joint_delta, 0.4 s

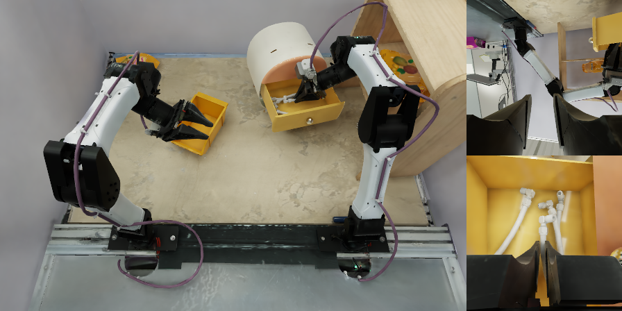R joints 3 126 112 -78 -55 -105, 424 -162 136, -7 82 -57, 96 20 18, 7. L joints -8 89 79 -85 51 -80, 225 116 254, -16 -76 -63, 97 -25 5, 34. Camera -168 31 879, 46 1 -89, 1 -100 -1

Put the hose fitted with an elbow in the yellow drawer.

R503501485511515516513 L500500500500500500501
